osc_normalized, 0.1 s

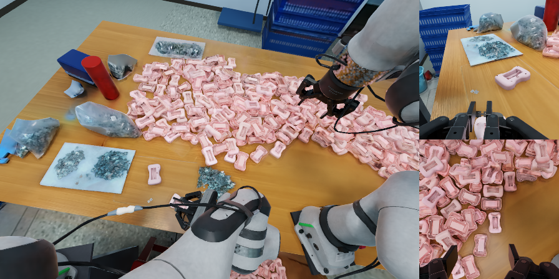R 331 -392 330, 17 -19 -97, -76 -65 0, 71. L 159 60 59, 48 78 -41, 83 -55 -7, 18. Camera 64 4 710, 46 -15 -88, -16 -98 9

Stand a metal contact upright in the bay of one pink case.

[0.000, 0.000, 0.000, 0.000, 0.000, 0.000, -0.60, -0.005, 0.001, -0.011, 0.017, -0.009, -0.001, 0.59]
